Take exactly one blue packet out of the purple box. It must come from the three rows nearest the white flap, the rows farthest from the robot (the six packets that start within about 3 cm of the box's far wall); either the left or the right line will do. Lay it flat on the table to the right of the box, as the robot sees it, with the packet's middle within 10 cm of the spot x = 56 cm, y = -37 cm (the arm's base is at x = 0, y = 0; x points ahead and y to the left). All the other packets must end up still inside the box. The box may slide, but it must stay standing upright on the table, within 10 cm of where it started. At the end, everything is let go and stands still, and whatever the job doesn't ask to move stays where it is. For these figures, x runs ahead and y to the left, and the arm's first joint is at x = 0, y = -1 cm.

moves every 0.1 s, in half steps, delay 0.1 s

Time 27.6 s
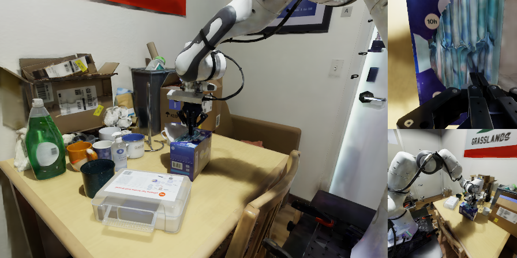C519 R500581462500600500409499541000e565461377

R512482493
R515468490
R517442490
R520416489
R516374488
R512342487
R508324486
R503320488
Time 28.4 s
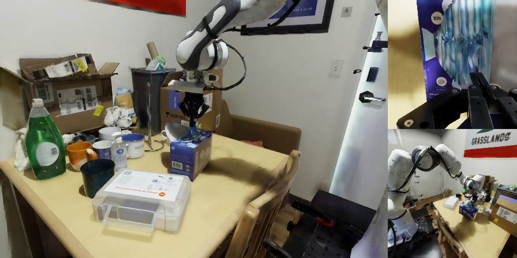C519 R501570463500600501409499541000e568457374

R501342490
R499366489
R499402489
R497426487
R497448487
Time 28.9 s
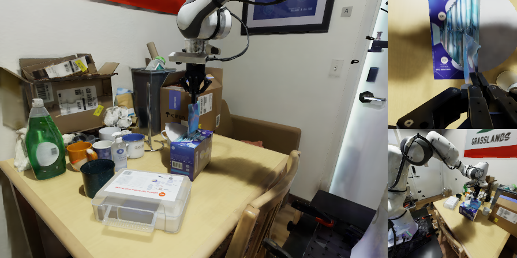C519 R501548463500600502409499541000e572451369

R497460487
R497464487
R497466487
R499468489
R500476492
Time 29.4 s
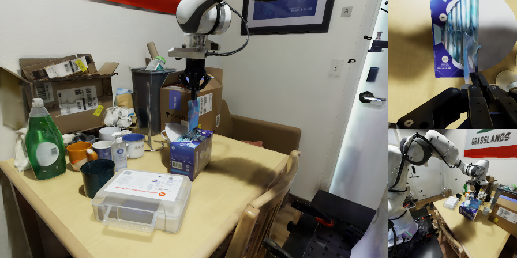C519 R501544462501600501409500541000e572451368

R502488494
R501498496
R501504498
R500506500
R500506500
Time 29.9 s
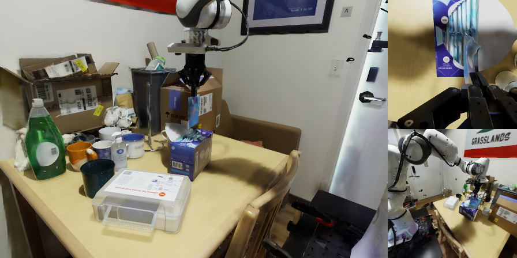C519 R501541461501600500409501541000e572450368

R500506500
R502506501
R502506501
R502506501
R501504502
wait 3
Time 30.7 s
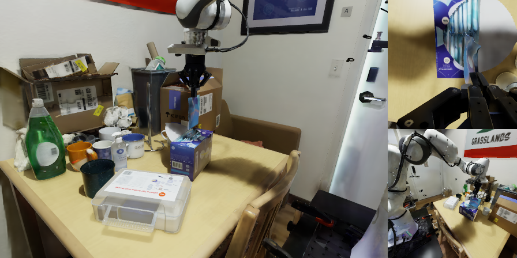C519 R501542461501600499409501540000e572450368

hold
R510496523503502503499
R519494544505504503499
R540490583508510508499
R557486614511516511499
R572492633517524515499
R581500639521530516499
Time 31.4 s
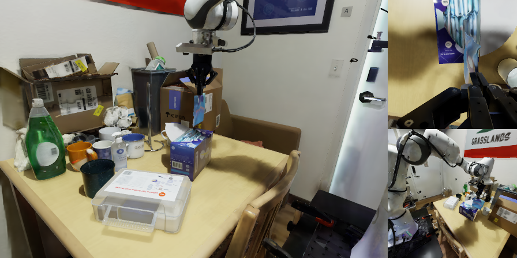C519 R508541471498600502411497546000e574451370

R583516623524534519499
R582526605525538521499
R579540575527540522499
R580548550527544522499
R576556524527546522499
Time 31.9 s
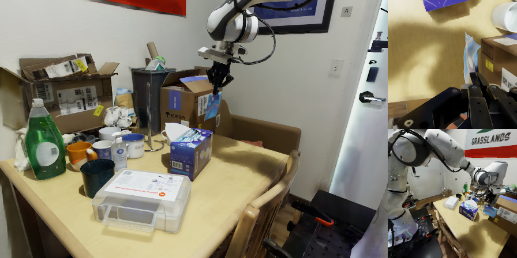C519 R526545494487597519424478562000e579451374

R576556504527548524499
R573562484527548524499
R574568472527546524499
R569584458527546524499
R567596452525546523499
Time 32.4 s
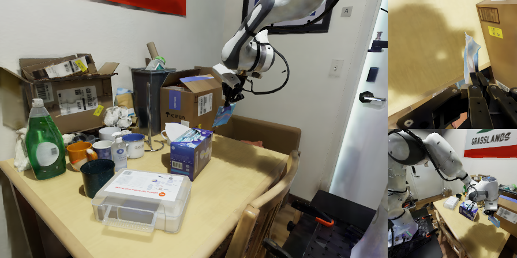C519 R540560498482590540449457574000e582451374

R555610442523542523499
R543620441521538522499
R526612449518530517499
R515602459515524514499
R506576462510514511499
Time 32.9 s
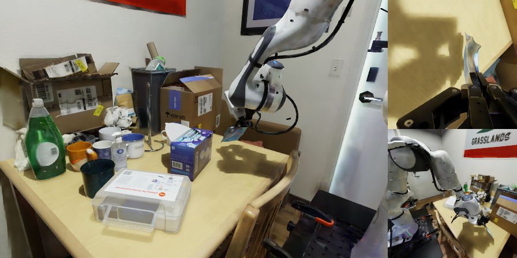C519 R552582488484581556472442576000e585455381

R500556461506508510499
R496544462502504507499
R496540462502502507499
R492538467500500506499
R491540471500500506499
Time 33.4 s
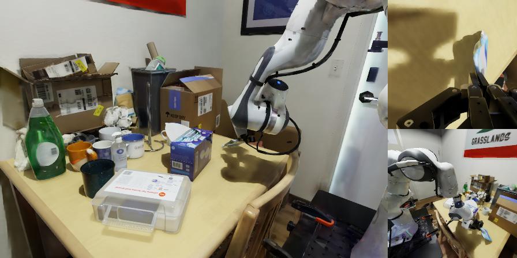C519 R555594481485580559477439576000e586461388

R490534477500500506499
R486528482502500507499
R484516490502498507499
R483506493502498507499
R482498497502498507499
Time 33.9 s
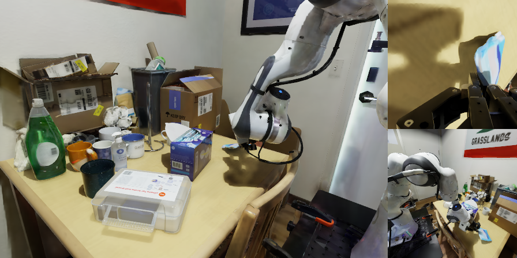C519 R556600477486580558477440576000e587465391

R482494499502500507500
R482494499502500507500
R482494499502500507500
R484494500
R490496497
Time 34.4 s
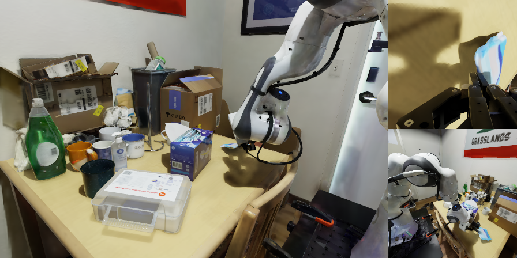C519 R555600477484579559478439576000e587465391

R496498499
hold
hold
hold
hold
R501498498500498500540
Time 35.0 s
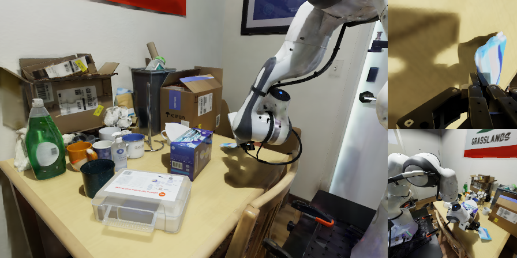C519 R554599477483579559479438576000e587465391

R501494496500498500540
R505474489494500498540
R507452481489500495540
R507414475479500492540
R509382467470500490540
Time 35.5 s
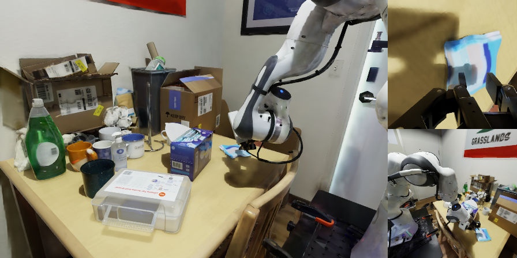C519 R554598477483580558478439577030e587463388

R509362467468500489540
R501356465467498491540
R493394463476498496532
R491438464484498500525
R494478469489502501517
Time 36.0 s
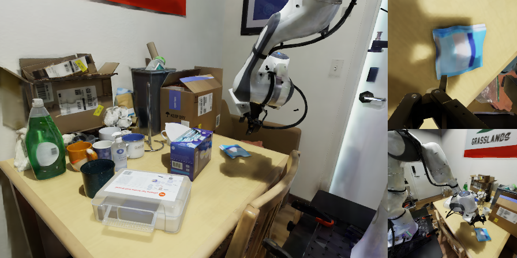C519 R556577475488588546474453584070e582447369

R498500477491502502508
R496504484493502502500
R492498490495502503500
R492496492
R491494494
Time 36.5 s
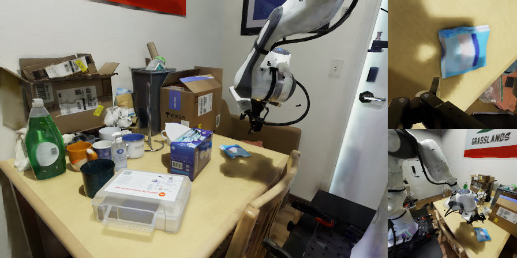C519 R556576473489589544475455586083e582445365

R493494496
R496492501
R499492502
R501494504
R501496504
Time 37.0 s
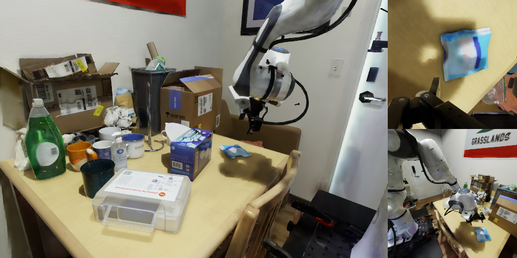C519 R555576472488590542476456587083e581445364

hold
hold
hold
hold
hold
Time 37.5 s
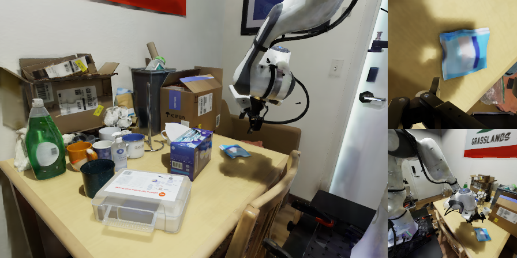C519 R556575472488590542475456586083e582445364

hold
hold
hold
hold
hold
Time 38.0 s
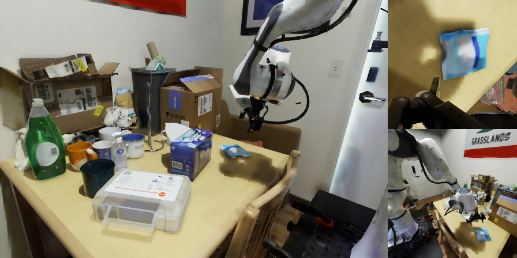C519 R555575472488590542475456586083e582445364

hold
hold
hold
hold
hold
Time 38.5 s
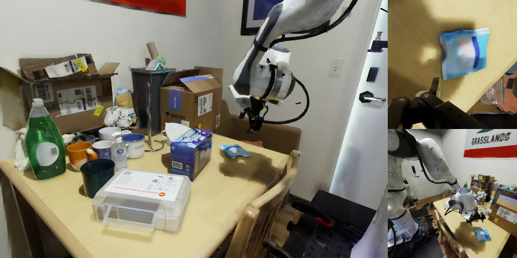C519 R555575472488590542475456586083e581445364

done
